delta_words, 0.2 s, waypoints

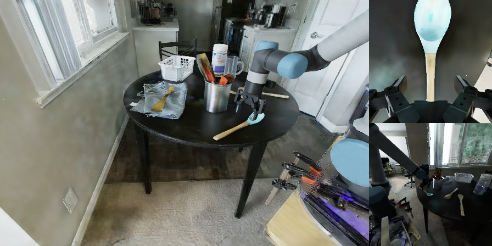R 282 421 685, -8 99 -6, 58 0 -82, 76. Camera 486, 1 57 82, 100 -2 0

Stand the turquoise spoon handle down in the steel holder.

R right 17 up 2 away 12 tipnear 1 tipleft 3 open 1
